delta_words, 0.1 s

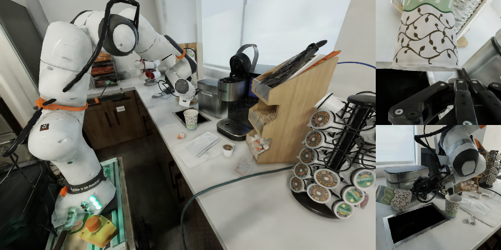R 4 346 1029, 14 46 88, 90 -43 7, 1. Camera 483, -4 49 87, 100 8 0

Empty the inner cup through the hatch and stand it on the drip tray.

R left 6 down 4 tipnear 1 cw 1 tipleft 1 close 1
